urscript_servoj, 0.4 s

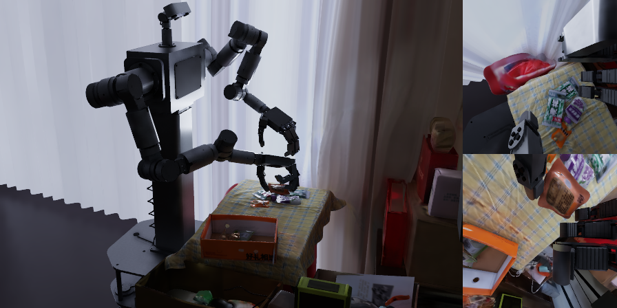R joints -75 92 -154 86 137 33 35, 478 -46 123, 7 -15 -99, -98 -18 -5, 56, tips -58 -54 144, -83 -139 146, -36 -112 119, -6 -90 64. L joints -42 116 -140 137 -37 -84 25, 387 230 195, -31 3 -95, 95 11 -30, 99, tips -59 60 142, -82 170 130, -61 197 128, -11 105 32. Camera 907 -1738 897, -32 88 -34, 94 35 0
servoj([-1.3012, 1.6084, -2.6949, 1.4998, 2.3936, 0.5843, 0.6118]) # right
rq_move(140) # right
set_thumb([-0.058, -0.054, 0.144]) # right
set_index([-0.083, -0.139, 0.146]) # right
set_middle([-0.036, -0.112, 0.119]) # right
set_ring([-0.006, -0.090, 0.064]) # right
servoj([-0.7378, 2.0251, -2.4379, 2.3982, -0.6406, -1.4662, 0.4420]) # left
rq_move(59) # left
set_thumb([-0.059, 0.060, 0.142]) # left
set_index([-0.082, 0.170, 0.130]) # left
set_middle([-0.061, 0.197, 0.128]) # left
set_ring([-0.011, 0.105, 0.032]) # left

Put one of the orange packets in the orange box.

servoj([-1.3713, 1.1775, -2.6612, 1.9232, 2.5947, 0.5823, 0.5126]) # right
rq_move(150) # right
set_thumb([-0.058, -0.053, 0.144]) # right
set_index([-0.082, -0.139, 0.146]) # right
set_middle([-0.036, -0.111, 0.119]) # right
servoj([-0.7350, 2.0255, -2.4423, 2.3952, -0.6420, -1.4698, 0.4402]) # left
rq_move(58) # left
set_index([-0.081, 0.169, 0.130]) # left
set_middle([-0.060, 0.197, 0.128]) # left
